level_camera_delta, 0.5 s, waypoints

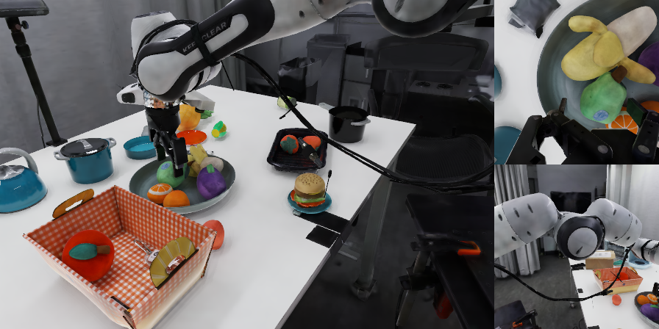R -197 406 708, -4 100 3, 60 4 -80, 88. Camera 458, -1 49 87, 100 3 0

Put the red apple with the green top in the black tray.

R490430430508476506500
